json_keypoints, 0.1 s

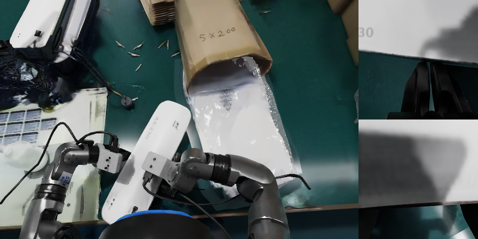R 209 11 14, 21 23 -95, 88 -46 9, 77. L 264 129 33, 10 -74 -67, -87 26 -41, 3. Camera 107 -12 678, 38 -2 -92, -5 -100 0
{"right": {"points": [183.2, -16.4, 127.5, 166.1, 33.4, 9.4, 251.4, -11.0, 17.8]}, "left": {"points": [252.3, 217.4, 113.2, 253.9, 131.6, 28.5, 274.2, 125.7, 38.1]}}

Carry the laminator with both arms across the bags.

{"right": {"points": [191.7, -5.9, 145.7, 180.5, 52.6, 30.9, 265.4, 7.1, 40.2]}, "left": {"points": [246.3, 197.9, 121.3, 241.2, 106.7, 42.6, 260.4, 99.9, 52.6]}}
